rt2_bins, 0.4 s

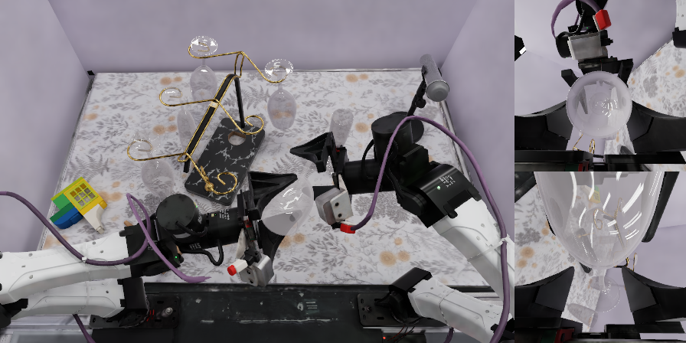R 187 -67 314, 11 92 -37, 47 28 84, 85. L 112 -44 351, 15 -98 11, -41 -16 -90, 76. Camera -190 3 940, 52 2 -85, 0 -100 -2

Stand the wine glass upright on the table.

0 132 105 144 140 158 114 0 128 128 128 128 128 128 156
